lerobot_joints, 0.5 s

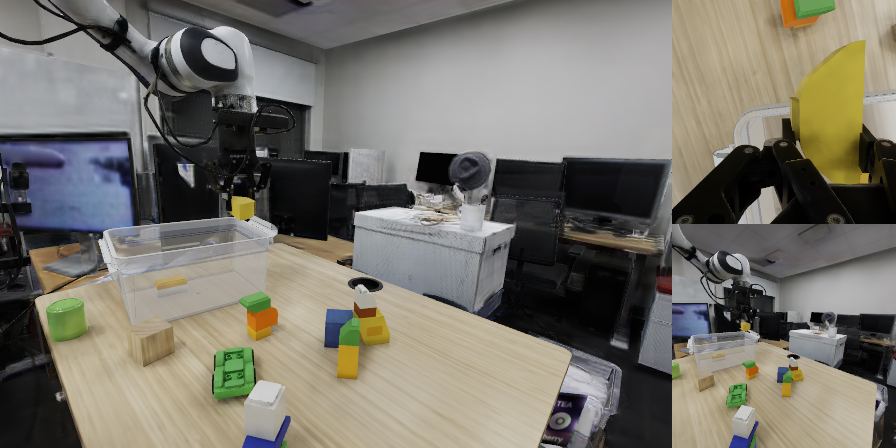R joints 6 5 -5 -111 -10 113 -62, 560 -29 227, -8 -18 -98, -93 37 1, 44. Camera 135 -585 356, 79 57 -23, 59 -80 5
{"j1.pos": 5.7, "j2.pos": 5.3, "j3.pos": -4.9, "j4.pos": -111.3, "j5.pos": -9.5, "j6.pos": 112.6, "j7.pos": -62.5, "grip.pos": 50}

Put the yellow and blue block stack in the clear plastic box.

{"j1.pos": 11.3, "j2.pos": 10.3, "j3.pos": 0.3, "j4.pos": -115.7, "j5.pos": -11.5, "j6.pos": 120.7, "j7.pos": -54.9, "grip.pos": 4}
